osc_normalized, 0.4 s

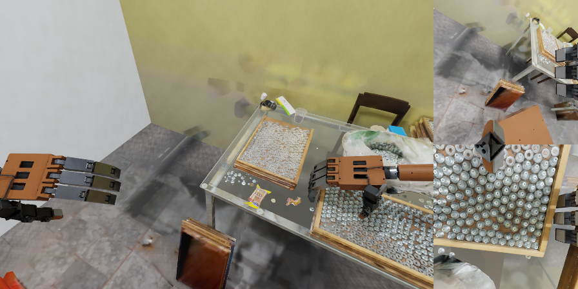R 497 -487 66, -22 -47 -85, -93 -15 33, 114, tips -128 -30 147, -226 -162 112, -203 -194 109, -176 -221 96. L 439 441 180, 31 3 -95, 66 -73 19, 121, tips -131 38 143, -217 178 106, -192 209 104, -161 232 94. Base. Camera 85 2 736, 74 0 -67, -1 -100 0

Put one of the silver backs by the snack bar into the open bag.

[0.002, 0.003, -0.017, 0.006, -0.002, 0.003, -1.00, 0.000, 0.000, 0.000, 0.000, 0.000, 0.000, 0.000, 0.000, 0.000, 0.000, 0.000, 0.000, 0.000, 0.000, 0.000, 0.000, 0.000, 0.000, -1.00, 0.000, 0.000, 0.000, 0.000, 0.000, 0.000, 0.000, 0.000, 0.000, 0.000, 0.000, 0.000, 0.000, 0.000, 0.000]
